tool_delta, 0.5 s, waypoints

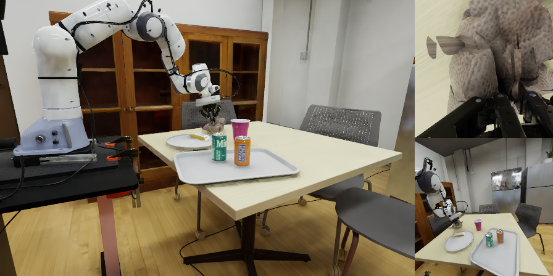R 33 252 1417, 23 94 25, -97 22 6, 13. Camera 317, 0 25 97, 100 0 0

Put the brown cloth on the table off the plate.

R498501501501500498493
